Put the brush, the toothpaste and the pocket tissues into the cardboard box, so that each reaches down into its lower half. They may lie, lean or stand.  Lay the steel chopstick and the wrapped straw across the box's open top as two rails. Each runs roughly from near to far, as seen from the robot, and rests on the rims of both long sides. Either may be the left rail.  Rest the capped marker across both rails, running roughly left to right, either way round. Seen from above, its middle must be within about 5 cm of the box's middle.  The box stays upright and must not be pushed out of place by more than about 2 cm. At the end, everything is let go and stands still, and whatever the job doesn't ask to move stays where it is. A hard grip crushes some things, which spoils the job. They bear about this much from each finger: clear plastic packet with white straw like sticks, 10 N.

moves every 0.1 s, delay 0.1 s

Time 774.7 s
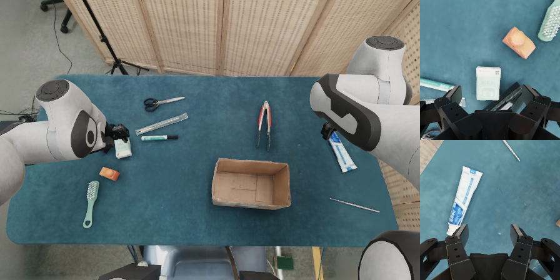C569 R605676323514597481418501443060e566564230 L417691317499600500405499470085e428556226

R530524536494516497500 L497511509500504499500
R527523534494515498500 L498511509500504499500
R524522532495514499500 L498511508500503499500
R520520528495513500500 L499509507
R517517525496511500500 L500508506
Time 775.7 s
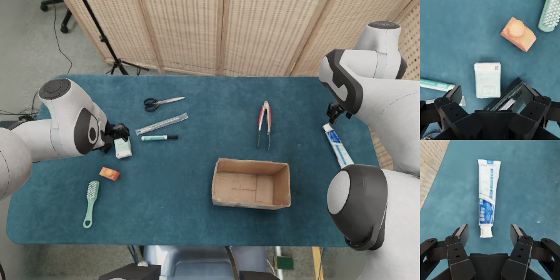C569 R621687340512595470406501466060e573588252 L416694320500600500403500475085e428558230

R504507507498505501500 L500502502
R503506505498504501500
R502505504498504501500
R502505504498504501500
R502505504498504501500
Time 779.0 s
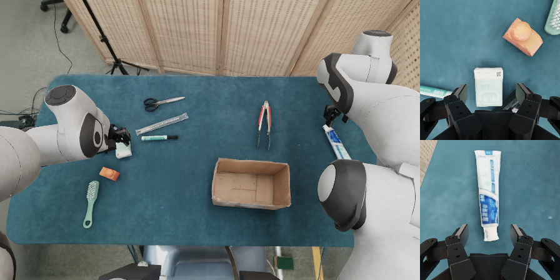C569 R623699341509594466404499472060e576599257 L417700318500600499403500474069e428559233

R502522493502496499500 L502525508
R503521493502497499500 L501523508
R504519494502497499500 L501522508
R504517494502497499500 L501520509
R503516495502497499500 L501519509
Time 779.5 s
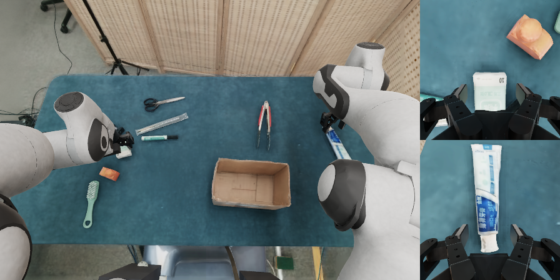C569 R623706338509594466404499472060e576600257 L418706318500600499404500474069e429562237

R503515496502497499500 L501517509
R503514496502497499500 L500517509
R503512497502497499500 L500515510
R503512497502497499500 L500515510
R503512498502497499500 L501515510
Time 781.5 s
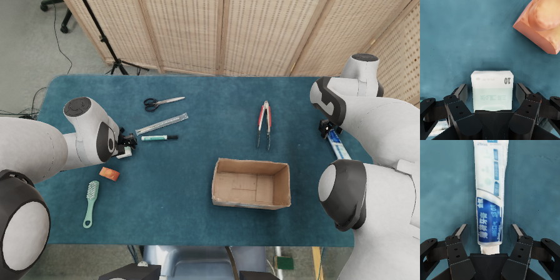C569 R624713336511594468405501469060e576599257 L418714320500600500403500474069e429567244

L500498498
L500498498
L501498498
L501498498
L501498498
L501498498
L501498498
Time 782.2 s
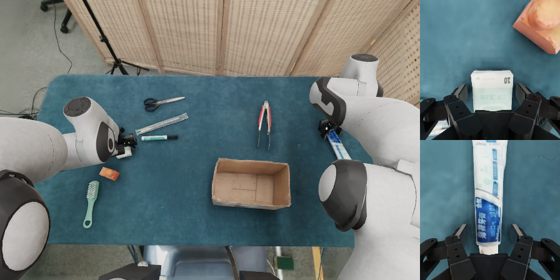C569 R624713336511594468405500469060e576599257 L418714321500600500403500474069e429567244

L501499497
L500500497
L500500498
hold
hold
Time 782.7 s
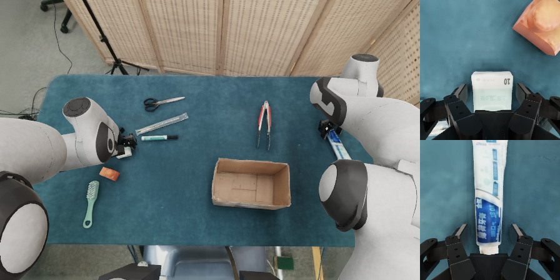C569 R624713336511594468405500469060e577599257 L418713320500600500403500474069e429566243

hold
R500500500500500500460 L500500500500499500460
R500500500500500500460 L500500500500499500460
R500500501500500500460 L500500500500499500460
R500500501500500500460 L500500500500499500460
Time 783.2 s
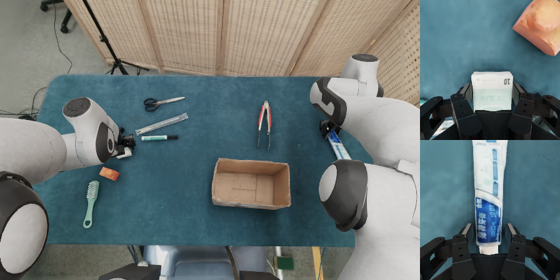C569 R624713336511594468405500469036e577599257 L418713320500600500403500474048e429566243

R500500501500500500464 L500500500499499500460
R500500500500500500466 L500502499499500500460
R500500500500500500467 L500502499499500500460
R500500500500500500467 L500502500499500500460
hold
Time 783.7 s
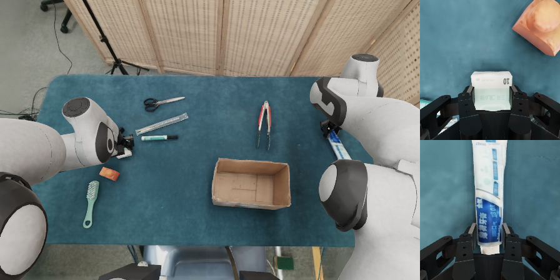C569 R624713336511594468405500469033e577599257 L418713320500600500403500474043e429566243

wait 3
R500485500 L500486501
R500469500 L500470501
R500446498502496501490 L508452498
R500426495503492502490 L516437497501501501490
R499423489504487503490 L523442493502502502490
R496427482505484504490 L528453488502503502490
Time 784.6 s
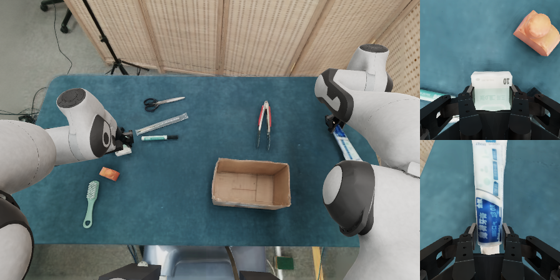C569 R626698339513596473407502463033e576592253 L422701320502600499403501474043e429561236

R494444477504485505490 L525469485502503502490
R493452475506482506490 L528479481501503502490
R494456476508479506490 L531483480501504502490
R495469480507484505490 L523487485501503502490
R495465480507483506490 L527484485501503502490
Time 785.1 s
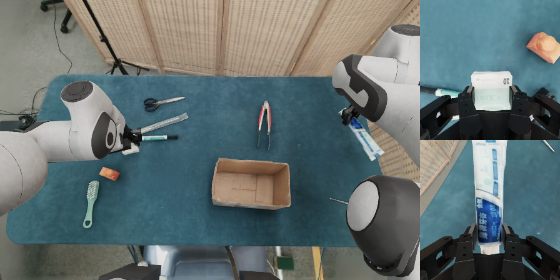C569 R626681336512598482416500446033e575578243 L433693317502600499403502477043e431556227

R494462480508480507490 L529482485501503502490
R493470484507484506490 L521484487501503502490
R492465483508484508490 L526483486502503502490
R492461483508481509490 L529482485502504503490
R492470486507485508490 L521485487502503503490
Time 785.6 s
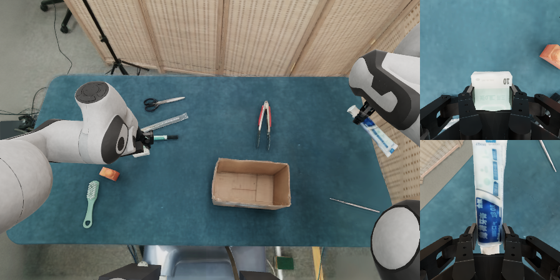C569 R626669332509599491430500429033e574569234 L443689313502600498402502480043e432554222

R493466485507484508490 L526483486502503502490
R493462485507482509490 L529482485502503502490
R492465486507483510490 L534480483502504502490
R493467485505485509490 L538478482502504502490
R492472484503487508490 L539478482502504502490
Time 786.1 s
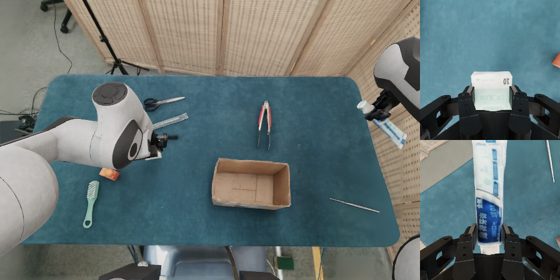C569 R627655330500600501448501414033e574563226 L457683308502600498401502485043e433552216

R491482487502491506490 L539478482502504502490
R490490490501495505490 L538478483502504502490
R490496492501498504490 L536478484502504502490
R491498492500499504490 L537478485503504502490
R492498492500499504490 L538478486503504502490
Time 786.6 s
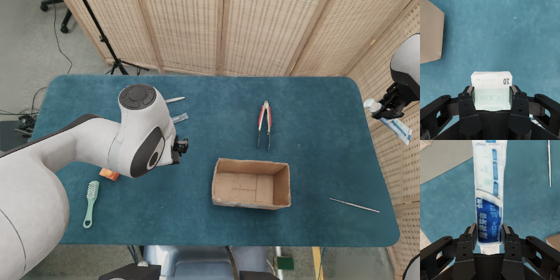C569 R626651329498600503454501411033e573561223 L472677302502600498401502489043e434551210

R493497492500499503490 L538478487502504502490
R494497493 L539479488502504502490
R496497494 L540480489502504502490
R497498496 L541482490502504502490
R499499498 L542484489502504502490
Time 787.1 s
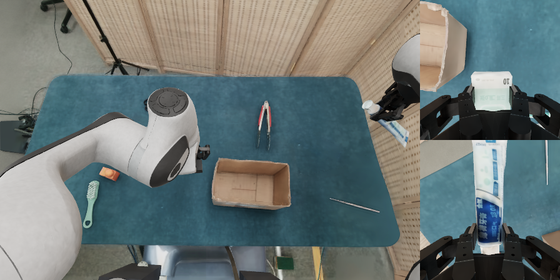C569 R624650327495600503455500411033e573560222 L488671295502600498400502494043e436551206

L543485489502503502490
L542486490502503501490
R501501501 L543488491502503501490
R501501502 L543491492502504501490
R501501502 L545494492502504502490
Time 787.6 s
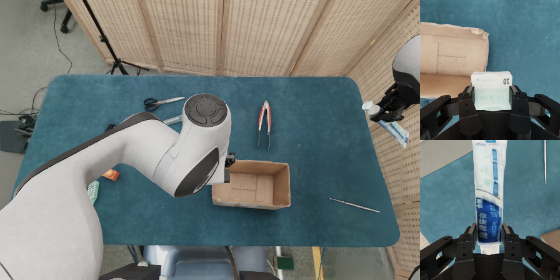C569 R624650326495600503455500411033e572560221 L504666289502600499400502499043e438551205

R501501502 L546496493501504502490
R501501502 L547498493501503502490
R501501502 L547499494502503502490
R501501502 L547501495502504502490
R501501502 L547502495502504502490
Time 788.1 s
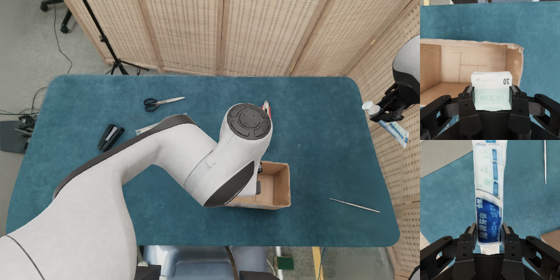C569 R624650326495600503455500411033e572560221 L522665282502600498400502504043e443552208

R501501502 L542513497502503502490
R501501502 L537524499502503502490
R501501502 L525537503502502502490
R501500502 L516545507
R501500502 L510550510
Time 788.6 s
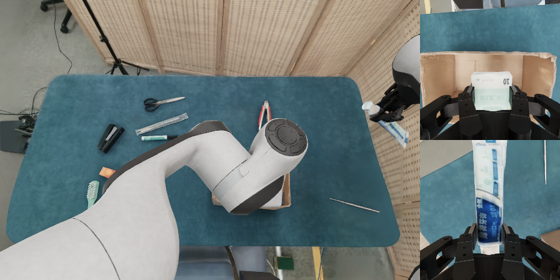C569 R624650326495600502455500411033e572560221 L533671278500600497400500508043e449555214

R501500502 L507551511503500499490
R501499502 L506551510504500499490
R501499502 L504551509504500499490
R501499502 L503550508504500499490
R501499502 L503547507504501499490
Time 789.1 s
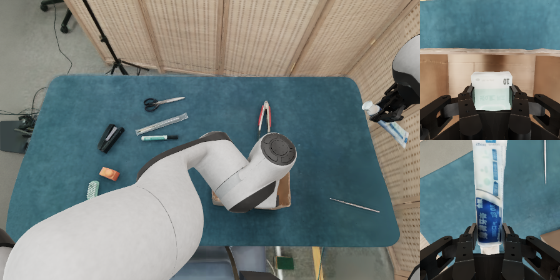C569 R624650326495600502455500411033e572560221 L534689278500600497400500507043e455560223

L503536507504501499490
L503530506504501499490
L504525506504501499490
L504522506504501499490
L504520506504501499490
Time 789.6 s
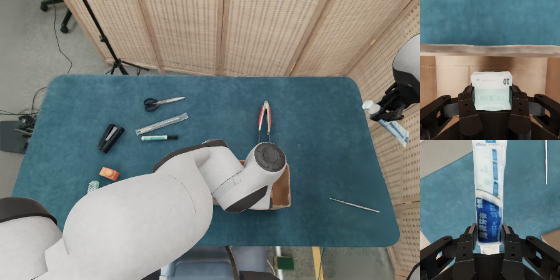C569 R624650327495600503455500411033e573560221 L534702278500600496400500507043e460565230

L504517507505501499490
L505512507505501499490
L505510507504501499490
L505510507504501499490
L505510508504501499490
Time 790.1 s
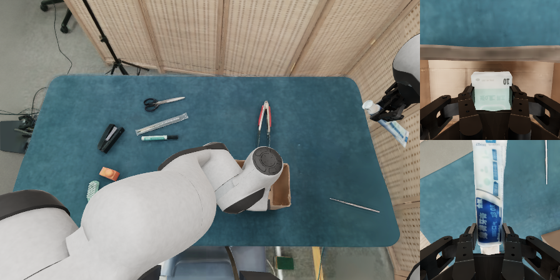C569 R624650327495600503455500411033e573560221 L533707278499600496400500507043e461567232

L505512508504501499490
L506512508504501499490
L506509508504501499490
L506506508504501499490
L507504508504501499490
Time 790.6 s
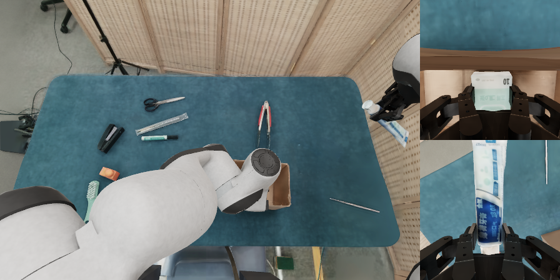C569 R624650327495600503455500411033e573560221 L533710278499600496400499507043e462568233

L507502508505501499490
L507502508505501499490
L506502506503501499490
L504502504
L501502503
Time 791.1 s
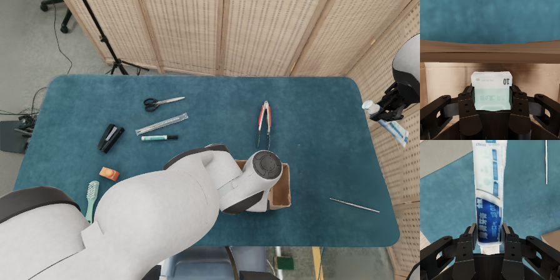C569 R624650327495600503455500411033e573560221 L535710280500600500400500508043e463569233

L500501502
hold
hold
hold
hold
L500499499500500500523
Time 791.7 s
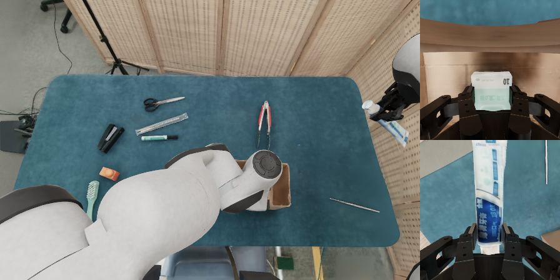C569 R624650327495600503455500411033e573560221 L535711280500600500400500508043e464569233

L500499499500500500523
L500499499500500500523
L500499499500500500517
L500499499500500500508
hold
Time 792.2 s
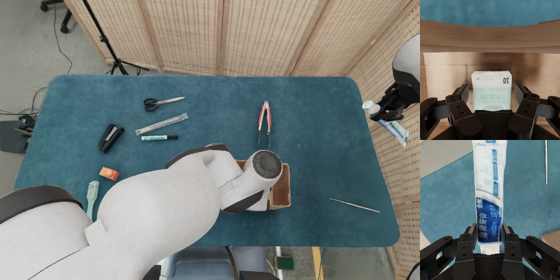C569 R624650327495600503455500411033e573560221 L535711280500600500400500508066e464569233

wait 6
L499484500
L499469500
L499456499
L496447498
L494444497
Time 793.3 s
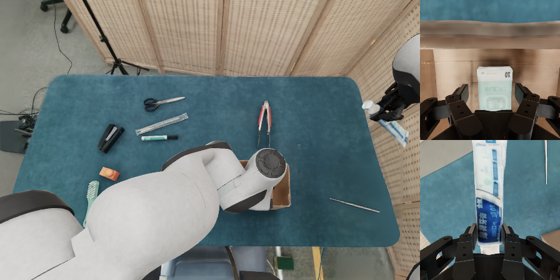C569 R624650327495600503455500411033e572560221 L537702281501600502400501509066e461566230

L493444495
L492459494497500501500
L493461494497500500500
L493461493496501500500
L493457493496501500500
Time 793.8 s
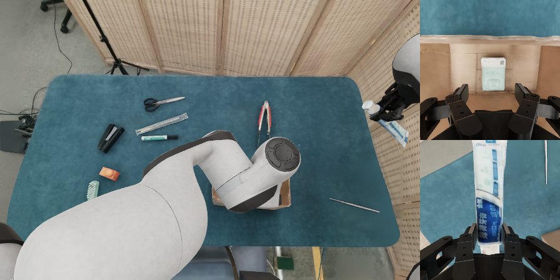C569 R624650327495600503455500411033e572560221 L536686282500600504400500507066e455560223

L494464494496501500500
L490461495496501500500
L486460495495501500500
L482456495494501500500
L484465495495502500500
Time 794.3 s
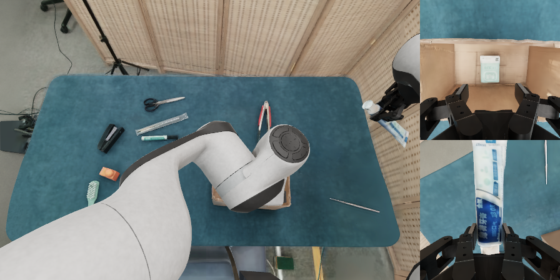C569 R624650327495600503455500411033e572560221 L534672282500600503400499506066e450556216

R498500498500499501490 L474477495494502499500
R496499497501498501490 L464489494493502499500
R494499496501496501490 L453497494492501500500
R494499496501496501490 L459500494493501500500
R487498490501491503490 L457501493493501499500
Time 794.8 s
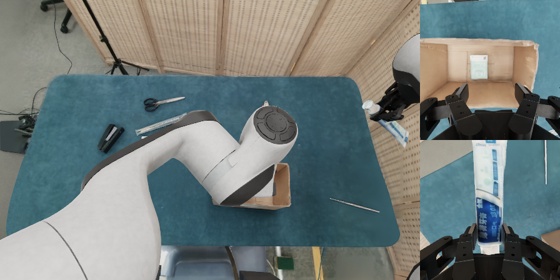C569 R624650327495600502456500410033e572560221 L523665284499600499400499506066e444553210

R479497484502485505490 L455502492493501499500
R475497481503483506490 L454502491493501499500
R467496476503479508490 L451503491493501499500
R462495472503476509490 L450504492492501498500
R459494469503474510490 L449505491492501498500
